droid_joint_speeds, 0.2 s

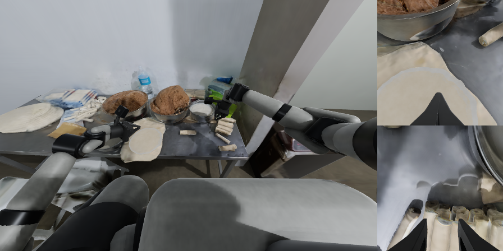R joints -42 34 -43 -101 -14 57 -71, 565 -103 115, 10 25 -96, 96 -27 2, 26. L joints 47 64 62 -137 58 35 -39, 439 314 158, 69 -50 -53, -59 -81 1, 0. Torso joints 476. Base. Camera 63 61 565, 69 0 -72, 0 -100 0

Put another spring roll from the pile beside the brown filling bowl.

[0.11, 0.33, 0.22, -0.02, 0.12, -0.07, 0.00, 0.72, 0.00, 0.00, 0.00, 0.00, 0.00, 0.00, 0.00, 1.00, 0.000, 0.000, 0.000, 0.00]
